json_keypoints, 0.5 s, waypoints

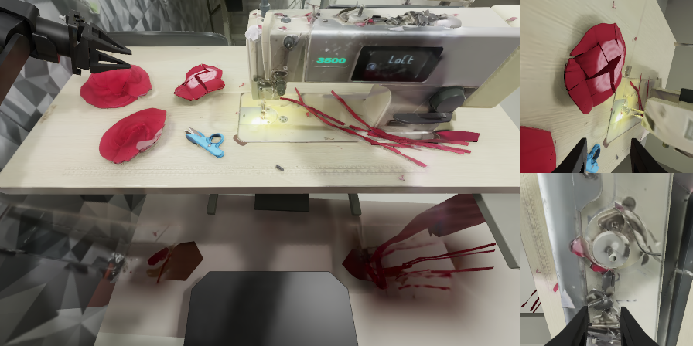R 619 -168 275, 0 1 -100, 100 -8 0, 22. L 681 334 125, 29 -80 -53, 18 -50 85, 30. Base. Camera 219 27 399, 50 1 -86, 0 -100 -1
{"right": {"points": [619.6, -169.4, 395.2, 598.3, -166.8, 275.2, 640.3, -170.1, 275.1]}, "left": {"points": [646.3, 429.6, 188.3, 685.5, 321.7, 145.5, 676.6, 346.5, 103.5]}, "base": [0.0, 0.0, 0.000]}

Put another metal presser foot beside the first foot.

{"right": {"points": [622.2, -168.6, 348.8, 600.4, -167.6, 228.9, 643.5, -169.5, 228.8]}, "left": {"points": [646.5, 429.3, 188.2, 685.7, 321.2, 145.7, 676.6, 346.4, 103.1]}}
